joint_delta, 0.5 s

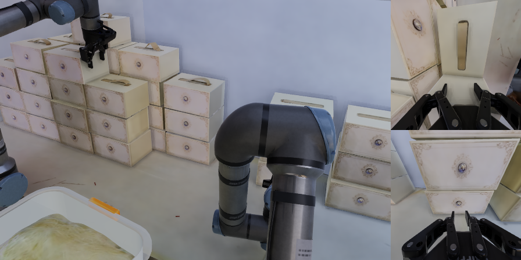R joints -67 -130 -125 47 82 4, 668 -374 78, 86 22 -47, 25 -97 0, 33. L joints -84 -91 -79 -88 102 90, 554 458 423, 17 23 -96, -97 -11 -20, 72. Camera -316 -666 831, 72 51 -47, 58 -82 0

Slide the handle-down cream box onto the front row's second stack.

R499496505499501498501 L512504496503498511499
